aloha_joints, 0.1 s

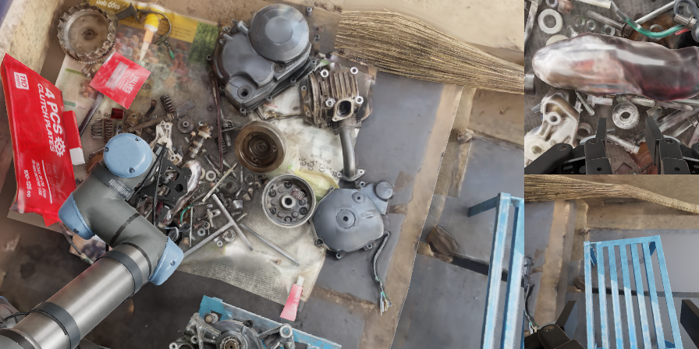R joints -72 -53 -111 -77 82 14, 370 -459 446, 50 1 -87, 2 -100 -1, 88. L joints 66 -84 132 -139 -90 77, 425 357 46, 0 0 -100, -98 20 0, 36. Camera 265 75 1532, 16 4 -99, 27 -96 0
[1.149, -1.462, 2.308, -2.420, -1.568, 1.337, 0.41, -1.259, -0.922, -1.938, -1.347, 1.436, 0.246, 1.00]

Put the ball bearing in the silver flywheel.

[1.149, -1.404, 2.330, -2.498, -1.568, 1.337, 0.41, -1.259, -0.922, -1.938, -1.347, 1.436, 0.246, 1.00]
